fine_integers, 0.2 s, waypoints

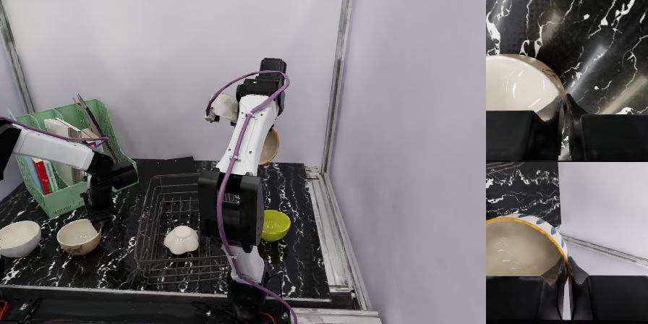R 310 -320 376, 79 32 -53, 57 -4 82, 5. L 265 143 47, 28 37 -89, 56 -81 -16, 6. Camera -547 -319 732, 87 4 -48, 4 -100 0
30999,-31951,37617,15888,18200,11990,462,26469,14301,4708,-26949,-7772,-5439,574

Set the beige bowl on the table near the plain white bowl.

31853,-31069,37005,16949,17998,12284,0,26944,13823,4938,-27212,-7835,-5694,1852
